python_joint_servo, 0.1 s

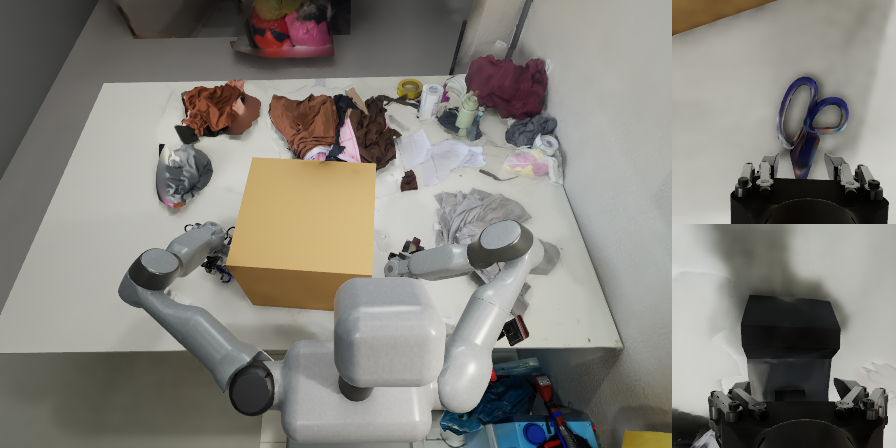R joints 45 57 -117 114 -18 -35 -51, 485 -230 32, 48 -26 -84, 48 88 0, 89. L joints 129 41 -50 -77 -14 -3 42, 481 506 14, 6 16 -99, -94 35 0, 53. Camera -101 27 1352, 50 1 -87, -1 -100 -2
right.servo_j([0.790, 0.997, -2.036, 1.981, -0.312, -0.602, -0.894])
right.gripper.move(0.089)
left.servo_j([2.249, 0.712, -0.877, -1.350, -0.236, -0.049, 0.738])
left.gripper.move(0.053)

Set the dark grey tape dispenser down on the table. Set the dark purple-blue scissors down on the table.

right.servo_j([0.785, 0.997, -2.039, 1.987, -0.308, -0.597, -0.895])
left.servo_j([2.253, 0.711, -0.877, -1.348, -0.238, -0.048, 0.737])
left.gripper.move(0.054)
